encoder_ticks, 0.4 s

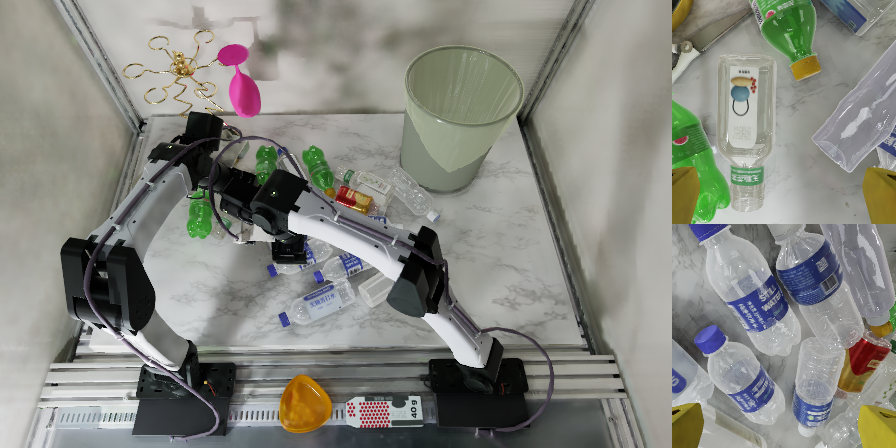R joints 65 129 135 -91 21 -27, 254 68 185, 34 -8 -94, 94 -1 35, 71. L joints -10 94 80 -49 2 9, 394 218 174, 44 -13 -89, -34 -94 -3, 72. Camera -164 -10 951, 50 0 -87, -1 -100 -1
2785,3521,3589,1015,2282,1743,71,1933,3120,2957,1495,2069,2149,72

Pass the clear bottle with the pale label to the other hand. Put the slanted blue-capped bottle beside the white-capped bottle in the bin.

2815,3597,3580,1059,2316,1621,71,1969,3201,2931,1595,2087,2178,71
